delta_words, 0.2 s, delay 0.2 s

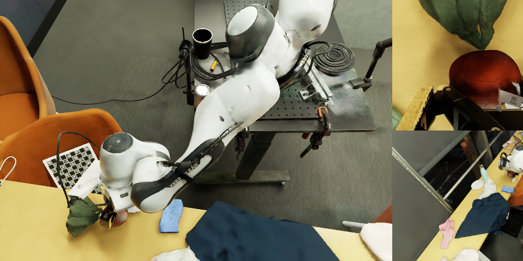R -269 851 130, -24 91 -34, 24 39 89, 71. Camera 899, -1 89 46, 100 1 0

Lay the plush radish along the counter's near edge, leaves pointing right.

R right 2 down 18 away 1 tipaway 1 close 39
